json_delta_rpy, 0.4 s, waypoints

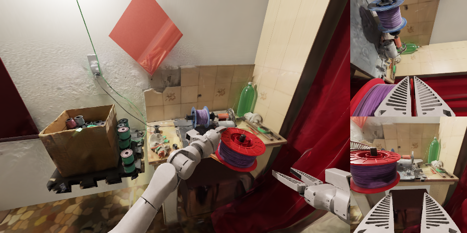R 297 -421 143, 93 15 -35, 16 -99 -1, 76. L 485 -217 232, 73 -68 -6, -2 -11 99, 9. Base. Camera -118 27 613, 89 0 -45, 0 -100 0

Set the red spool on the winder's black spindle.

{"right": {"position": {"x": 0.0, "y": -0.1, "z": 0.0}, "grip": 0.64}, "left": {"position": {"x": 0.0, "y": 1.8, "z": -11.8}, "grip": 0.00}}
